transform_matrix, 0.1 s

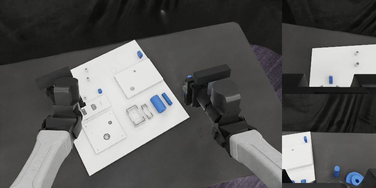R 437 -263 95, 91 0 -40, 0 -100 -1, 48. L 523 130 64, 80 14 -59, 17 -99 0, 26. Camera 159 -2 780, 40 -13 -91, -29 -96 1
right matrix: 0.404 -0.004 0.915 0.437 -0.008 -1.000 -0.001 -0.263 0.915 -0.007 -0.404 0.095; gripper: 0.048
left matrix: 0.580 0.167 0.798 0.523 0.095 -0.986 0.137 0.130 0.809 -0.003 -0.587 0.064; gripper: 0.026

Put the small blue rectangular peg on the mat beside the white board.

right matrix: 0.316 0.166 0.934 0.410 0.056 -0.986 0.157 -0.195 0.947 0.003 -0.321 0.100
left matrix: 0.567 0.182 0.804 0.529 0.107 -0.983 0.147 0.127 0.817 0.003 -0.577 0.062
